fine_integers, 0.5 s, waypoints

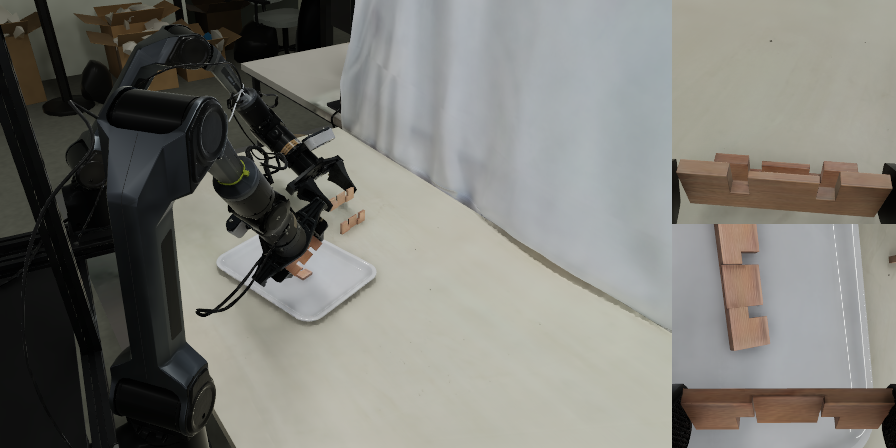R 283 -25 88, 45 43 -78, 80 18 57, 74. L 451 158 61, 37 -80 -47, -91 -42 0, 74. Camera -21 -738 656, 39 74 -55, 89 -46 0
28281,-2459,8829,16647,23160,9855,7371,45075,15769,6103,19346,-12405,11611,7369

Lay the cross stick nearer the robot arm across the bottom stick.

28283,-2456,8841,16642,23150,9876,3347,44861,15733,6303,20328,-10884,11602,3314
